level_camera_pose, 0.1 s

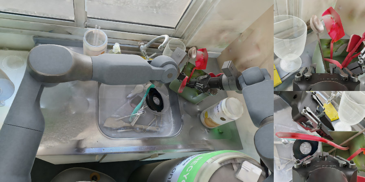R 430 732 402, -45 85 28, 52 0 86, 3. L 394 721 455, 59 70 41, 71 -21 -67, 35. Camera 834, 22 88 42, 97 -24 0
R608683351455585528552500586003 L599680364559570541571479433035

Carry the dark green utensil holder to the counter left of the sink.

R608683350455585528552499586000 L601683366558570541572479434034
